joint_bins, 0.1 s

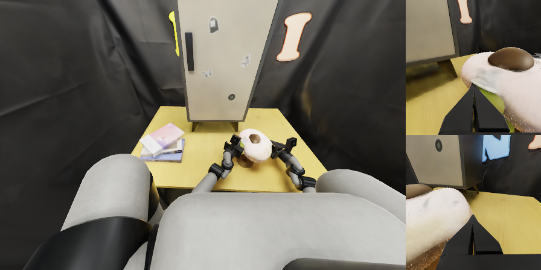R joints 29 34 20 -109 33 -12 -35, 508 -325 104, 93 36 1, 36 -93 0, 0. L joints 13 5 -38 -96 -9 -6 -4, 511 -154 104, 75 -66 1, -66 -75 -3, 0. Torso joints 621. Base. Camera 63 61 597, 71 1 -70, 0 -100 -1

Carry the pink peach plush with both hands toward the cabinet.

128 129 125 125 127 128 126 0 134 136 128 117 128 129 136 0 128 128 128 128
